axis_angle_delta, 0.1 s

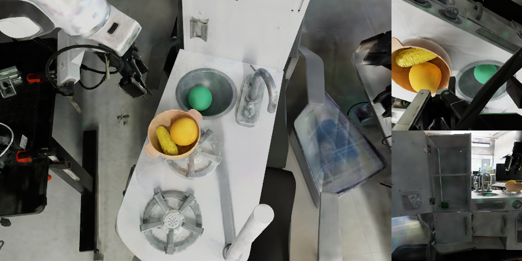R 661 -80 409, 34 -1 -94, -12 99 -5, 63. Camera 739 -531 1038, 4 46 -89, 100 -7 0

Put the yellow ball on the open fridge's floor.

position: 2.6 -3.7 0.6; rotation: 0.53 -0.19 0.83 3.4
